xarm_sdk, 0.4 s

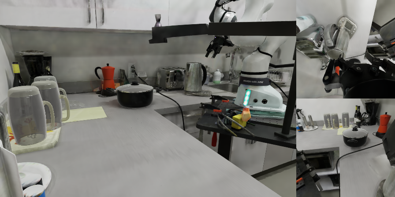R 327 -462 294, 35 26 -90, -70 71 -7, 87. Camera -43 1047 373, 50 -83 -26, -86 -51 0
arm.set_servo_cartesian([326.9, -462.1, 293.7, -175.7, 25.3, -133.4])
arm.set_gripper_position(844)

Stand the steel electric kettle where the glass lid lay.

arm.set_servo_cartesian([324.9, -528.5, 283.5, -172.5, 29.2, -128.8])
arm.set_gripper_position(841)
